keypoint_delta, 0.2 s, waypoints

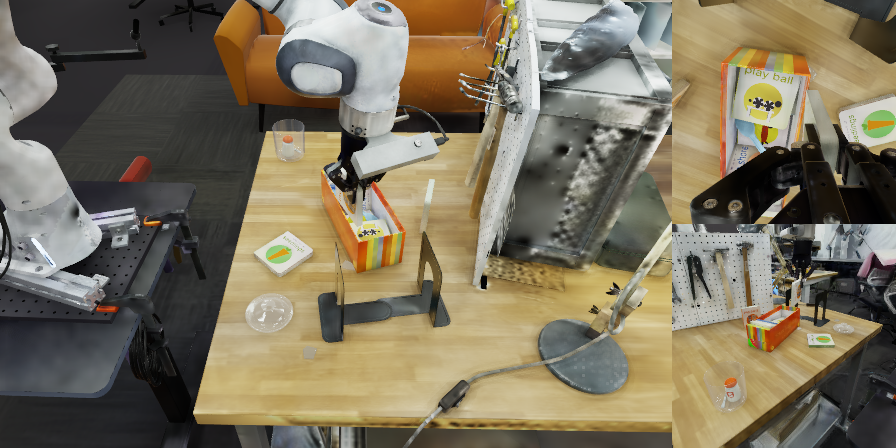R 38 519 661, -5 99 13, -91 1 -42, 14. Camera 724, 0 67 74, 100 0 0

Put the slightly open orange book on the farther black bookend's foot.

R520510461487500492513500504
